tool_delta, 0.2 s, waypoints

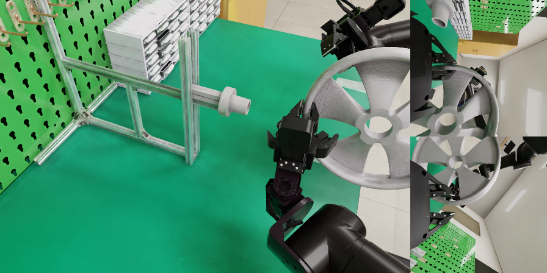R 263 374 564, -41 -17 -90, -67 -61 43, 39. L 210 462 512, 34 -13 93, 93 -10 -36, 17. Camera 751, 0 73 68, 100 0 0

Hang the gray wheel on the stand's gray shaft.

R501498512500500499499 L500500500500500500483
